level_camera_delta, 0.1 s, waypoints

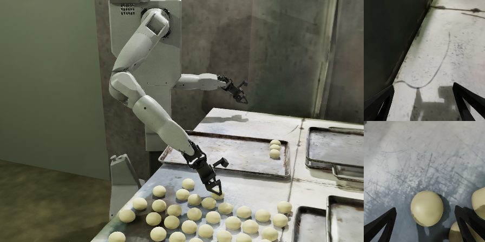R 152 836 1436, 53 85 9, 16 1 -99, 87. L 438 749 2476, 77 63 9, 0 14 -99, 89. Base. Camera 881, 0 34 94, 100 0 0

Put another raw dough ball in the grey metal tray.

R498508496500496501501 L500500500500500500499 B500500500
